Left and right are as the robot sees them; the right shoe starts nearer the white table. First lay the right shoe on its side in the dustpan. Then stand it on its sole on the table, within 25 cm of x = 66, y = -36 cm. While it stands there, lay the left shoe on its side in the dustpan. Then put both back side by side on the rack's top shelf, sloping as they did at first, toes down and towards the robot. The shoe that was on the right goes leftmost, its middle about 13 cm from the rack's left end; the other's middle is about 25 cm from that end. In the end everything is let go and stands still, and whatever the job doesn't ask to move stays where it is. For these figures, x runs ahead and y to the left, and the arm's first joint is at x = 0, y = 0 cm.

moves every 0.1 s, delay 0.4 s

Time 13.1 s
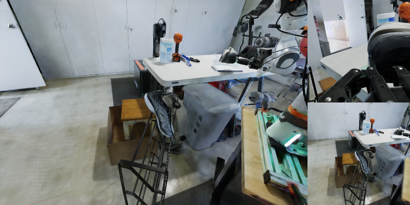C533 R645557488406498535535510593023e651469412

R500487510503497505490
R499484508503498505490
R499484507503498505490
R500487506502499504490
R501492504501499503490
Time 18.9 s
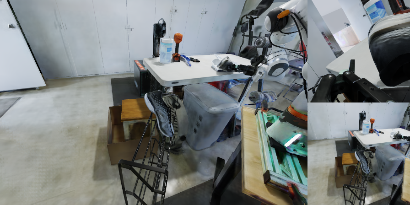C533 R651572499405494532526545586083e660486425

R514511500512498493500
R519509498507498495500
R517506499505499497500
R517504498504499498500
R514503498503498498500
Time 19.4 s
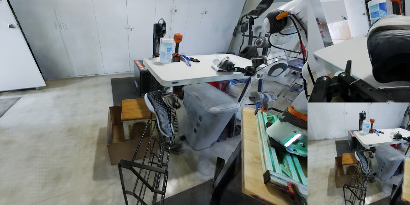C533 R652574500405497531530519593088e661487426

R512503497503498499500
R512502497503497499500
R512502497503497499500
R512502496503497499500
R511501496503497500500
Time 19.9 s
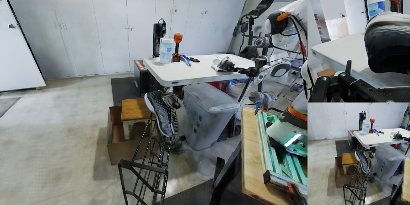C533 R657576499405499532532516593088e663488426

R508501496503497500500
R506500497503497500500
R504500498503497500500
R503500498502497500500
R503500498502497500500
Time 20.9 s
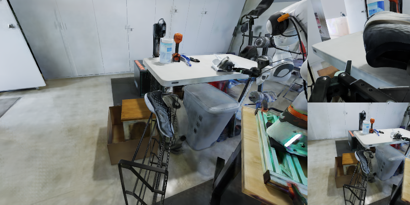C533 R661576498405500532532515594088e665489427

hold
R499499501
hold
hold
hold
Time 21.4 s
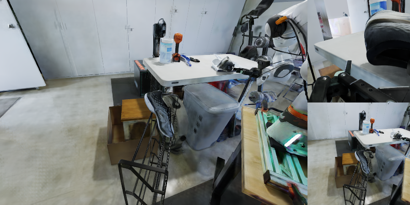C533 R662577497405499530529514595088e666491428

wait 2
R492496503499499503500
R485494504498498505500
R481494506498497506500
R484495507497498506500
R486496508497499504500
R489496508497500503500
R490497509498501503500
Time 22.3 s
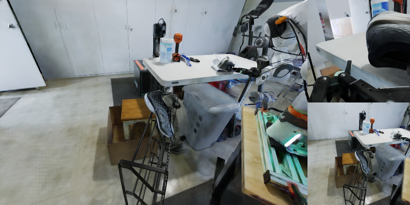C533 R660576497404498528528514595088e665491428

R489497509498501502500
R489497509498502502500
R489497509498502502500
R490497509497502502500
R493498508497502501500
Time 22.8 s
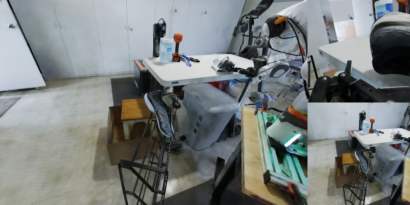C533 R655576498403495526525515596088e663491428

R495498508497502501500
R497498508497503501460
R498498508497503501460
R498498508497503501460
R498498508497503501460
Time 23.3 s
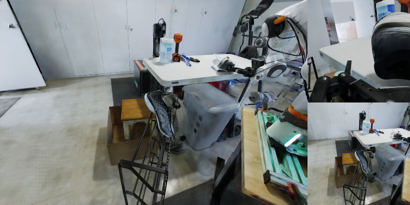C533 R652575498403494525524515596088e662492428

R499498507498503500460
R500498504499502500460
R501497501499501500460
R501498499499501500464
R501500498499501500470
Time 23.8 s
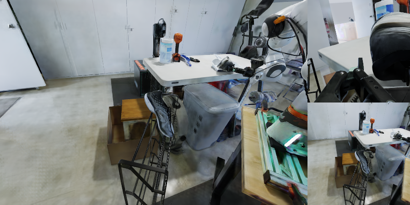C533 R651576500404494526525516596050e662491428

R501501498500500500471
R501501498500500500472
R501502498500500499473
R501502498
R501501499
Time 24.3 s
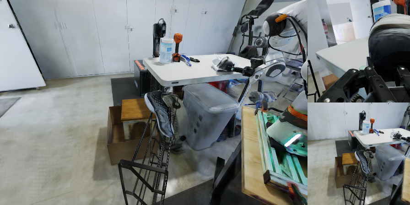C533 R651575501404494527526517595028e662490428

hold
hold
hold
hold
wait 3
R497485493
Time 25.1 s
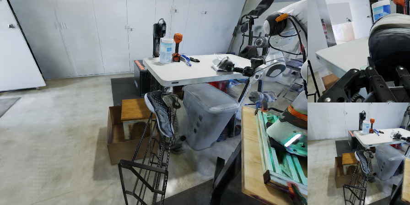C533 R651575501404494528526518595025e663490427

R494469487
R486452476
R478437467501500499490
R465438470505502490490
R455443476509504480490
R448455484513504471490
R445463488515503467490
R445469490516500466490
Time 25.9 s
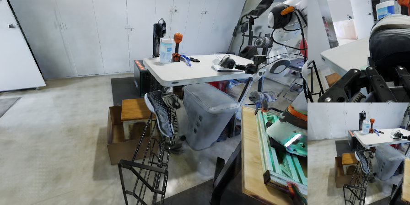C533 R650567495404498527526518595024e660480421

R448473491516498466490
R452475492515496467490
R454475494514494467490
R455476495512492467490
R454477497510491466490
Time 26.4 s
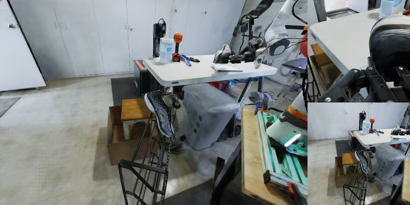C533 R636560493411533531533498595024e651456397

R452478498508490466490
R452481499506489466490
R454485499503489467490
R466491500501492477490
R468493501500492476490
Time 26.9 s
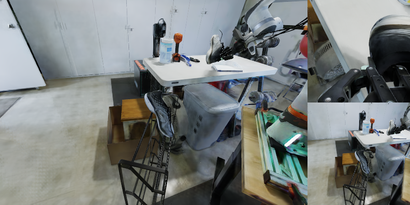C533 R620557491439572532514470594024e658446373

R469494503498491473490
R465494505496489467490
R461497504492488464490
R461500507490489461490
R463502509488489460490
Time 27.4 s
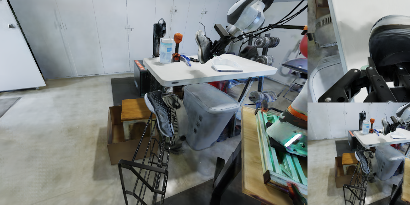C533 R606553490467590530487464592024e656445370

R463503511487489459490
R462503511485489459490
R461503511484489459490
R462511510483489461490
R463519510482489463490
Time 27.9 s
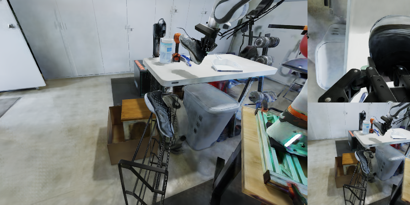C533 R592549487503598521457483588024e645448374

R473539509486493473490
R483554509490496482490
R493545506493498489490
R500526502494499492490
R500507500495500495490
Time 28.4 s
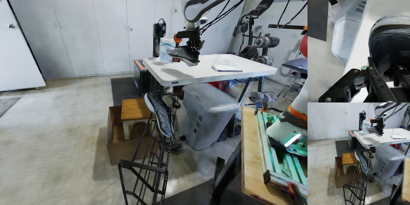C533 R581550487539592509444516582024e623460386

R500497498496500497490
R500496496496500497490
R501498493495500496490
R501501492495501496490
R501504494496501497490
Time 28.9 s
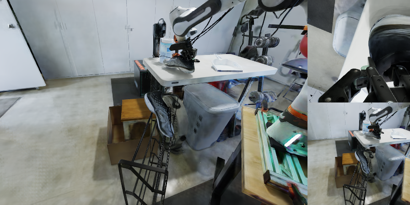C533 R576564491551586506444527578024e611473394

R499506496
R499506497
R498503498
hold
R500498499
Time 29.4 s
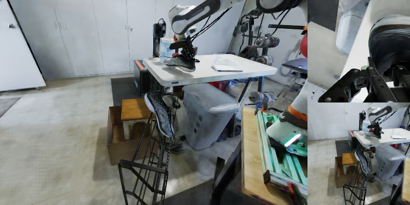C533 R577562490553584504445532577024e611474394

R501497499
R502498499
R502499499
R502499499
R501499499
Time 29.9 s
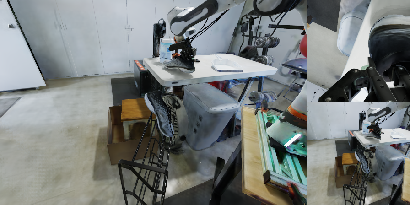C533 R576563489554584502445533577024e610476395

R501499498
R501499498
R501499498
R500507498500501501490
R500515497
R500520498500502501490
R500523499
R499524502
R497525504
R498524504502501501514
R498523502503501502508
R499525501503501502516
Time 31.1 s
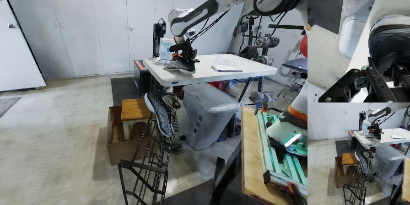C533 R577565488553585500446534577024e610476395

R498526501503501502509
R497524500503501501507
R495521501503500502518
R493519502503500502516
R492516503503500502532
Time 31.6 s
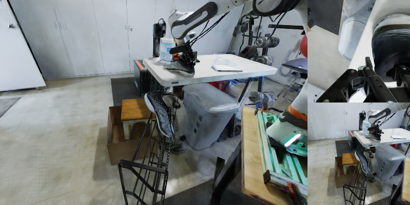C533 R578569488553585499447534577032e610476396

R490516505503500502526
R488515506503500502533
R489514506502500501524
R491513505502500501515
R492513506502500500506
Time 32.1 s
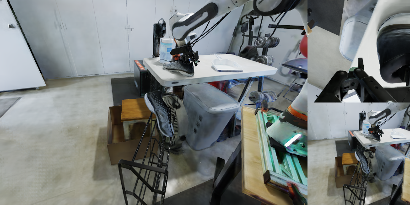C533 R579571487553585499447535578059e610476396

R493514506
R494514505
R494515505
R494515505
R495513505
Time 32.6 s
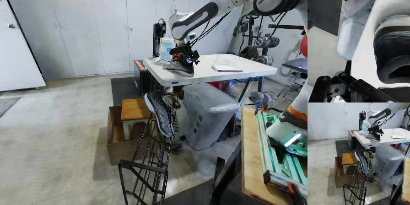C533 R578570488552585500446534577088e610476396

R496510505
R496509504
R497509504
R497509503
R497509503
R497509503
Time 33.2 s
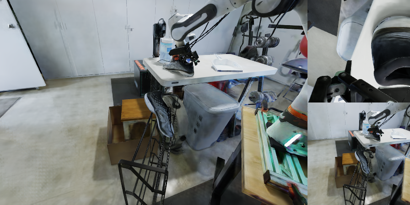C533 R577572488553585500447533578087e609477396

R497508503
R497508503
R497508503
R497508503
R497508503
R497508503
R491497503
R484486503
R474470503
R467456501
R468453491503508505500
R468456483507514510500
R477473474510523516500
R487487465511528519500
R494497461511532522500
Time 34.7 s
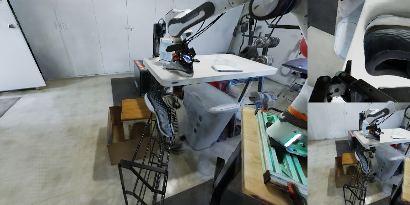C533 R571567490552585502446531578087e608479397

R501503455510534524500
R505504451508535525500
R507505447506536526500
R508505445504536526500
R508505444502536526500
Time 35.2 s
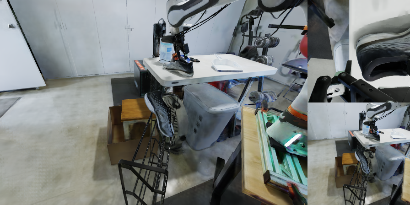C533 R557560485532595504467507594087e611472392

R508505444500536526500
R507505445498536526500
R507505445495536527500
R506505446493535527500
R506505446491535527500
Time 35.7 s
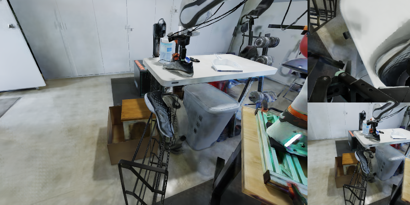C533 R552563474502600505511494599087e622458382

R505504447489534526500
R504504447487533526500
R503503449486532526500
R503503450485530525500
R503503452484528525500
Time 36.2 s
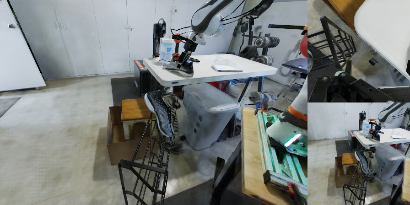C533 R548567460471595506554511584087e633451375

R503502454482526525500
R503501456481525525500
R502500457479523526500
R499498455477521527500
R498496456476519528500
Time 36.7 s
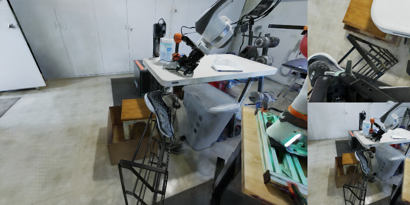C533 R545571447445583506573544553087e636449371

R499495457475518528500
R501495459474517529500
R502495460473516529500
R502497461471514528500
R502500462470512528500
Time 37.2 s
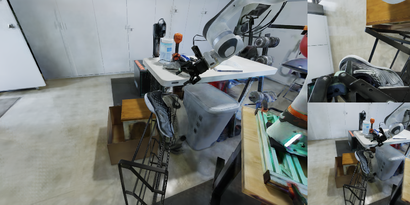C533 R542576431422562507562578506087e637448370

R488507467472510524500
R475515473474508521500
R459521483483504514500
R448525490490501508500
R458518497495500504500
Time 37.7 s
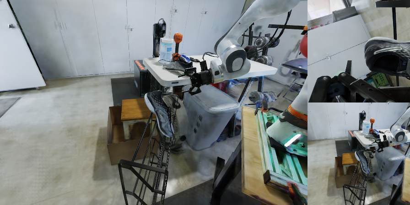C533 R539577417406534506530589465087e634450372

R471509499498500502500
R486501500
R496496500
R500493499
R501493498
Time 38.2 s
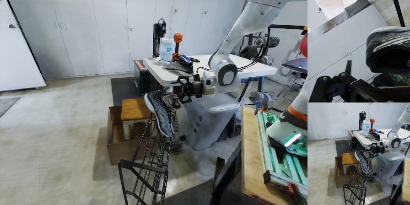C533 R527585412403522507515584448087e620458378

R501493498
R501493497
R501493497
R502494498
R503496498
R504498499
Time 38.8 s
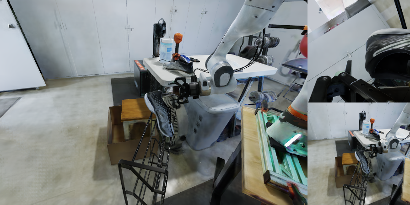C533 R524586413402521507515584448087e617460379

R504499500
R503500500
hold
hold
hold
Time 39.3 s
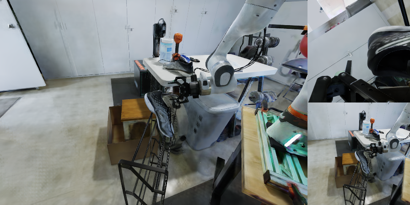C533 R524585412402520507514584448087e618459378

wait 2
R491499496502497500500
R482499491505495499500
R483499491505495499500
R478501493505495498500
R478505497504496498500
R477508499504497497500
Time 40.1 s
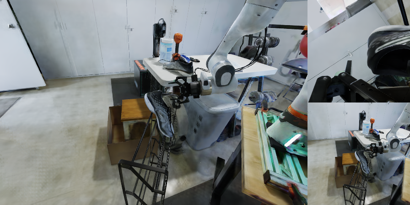C533 R524584412402520506514584448087e618459378

R482511501503498496500
R482515501503499496500
R483516501502499496500
R483517501502499496500
R483517502502499496500
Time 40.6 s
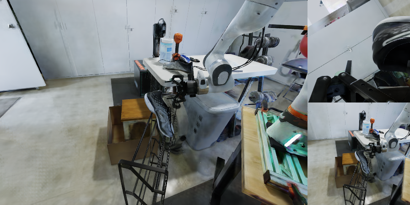C533 R518581409402518503514586451087e617459376

R483517502502500497500
R482517502502500497500
R485516502502500497500
R488516502502500496500
R490515502502500496500
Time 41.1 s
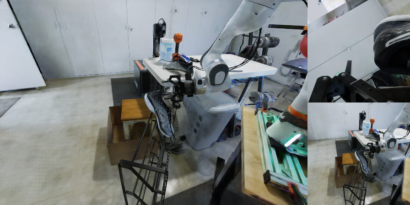C533 R515582409402519502515586452087e616460376

R492514502502500496460
R493513502502500497460
R493513502502500497460
R492511502502500498460
R494508502501500499460
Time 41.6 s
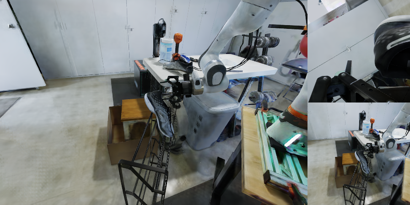C533 R512582409402518502515586452087e614461376

R497505502501500499460
R501502503500500500460
R502500503500500500465
R503499503500500500469
R503499503500500500470
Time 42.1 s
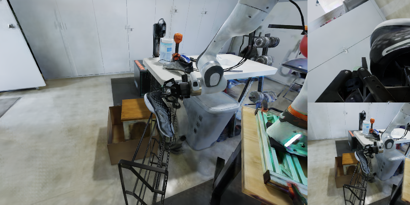C533 R510585408402521502517586453040e613463377

R503499502500500500471
R503499502500500500471
R502499501
R502499500
R502499500
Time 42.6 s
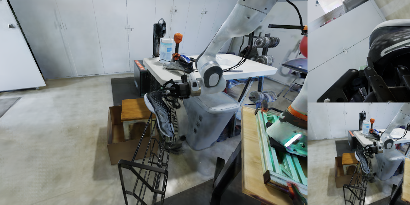C533 R510586409402521503517586452028e612463377

R502499499
R501498499
R501498498
R501498498
R501498498
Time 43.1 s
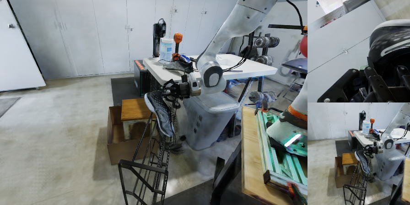C533 R510586410402521503517586452028e612463378

R501498498
R501498498
R501498498
R501499498
R501499499
R501499499
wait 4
R505484499
R509470498
R516453496
R520438494
R527427491
